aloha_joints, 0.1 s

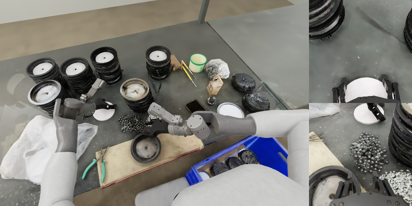R joints 66 49 -88 -120 83 28 -21, 411 36 66, 47 66 -59, 80 -60 -3, 39. L joints -52 31 37 -62 -14 46 -49, 638 187 15, 48 -48 -73, -71 -71 0, 72. Camera 129 86 714, 52 -17 -84, -31 -95 0
[-0.916, 0.541, 0.648, -1.077, -0.244, 0.797, -0.855, 1.00, 1.159, 0.857, -1.529, -2.087, 1.451, 0.486, -0.370, 0.54]

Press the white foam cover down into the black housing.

[-0.946, 0.548, 0.651, -1.087, -0.241, 0.831, -0.876, 1.00, 1.097, 0.690, -1.476, -1.992, 1.545, 0.369, -0.583, 0.65]
